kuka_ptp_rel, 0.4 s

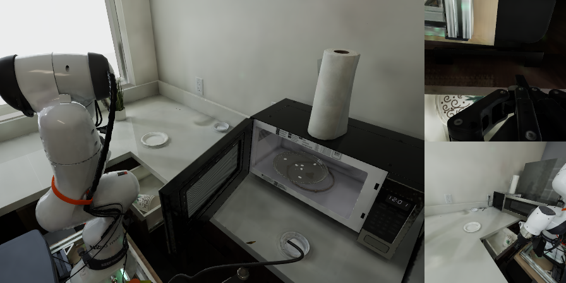R joints 81 -11 -9 -168 -34 158 97, 106 329 -5, 18 1 -98, -9 100 0, 0. Camera -76 -587 751, 56 64 -53, 75 -66 0

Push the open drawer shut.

PTP_REL {A1 -4.30, A2 13.30, A3 -0.48, A4 5.40, A5 -26.90, A6 7.05, A7 23.22}
GRIP(0.3)
